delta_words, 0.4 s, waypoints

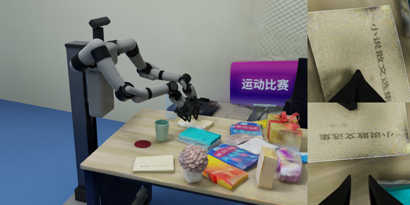R 200 778 1832, 31 89 34, 79 -3 -62, 24. L 263 807 1934, 14 81 -57, -70 -32 -63, 0. Camera 847, 0 34 94, 100 0 0

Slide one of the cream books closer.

R right 1 down 2 away 6 tipaway 1 ccw 1 tipright 1 open 1 L left 9 down 6 away 3 tipaway 1 tipleft 3
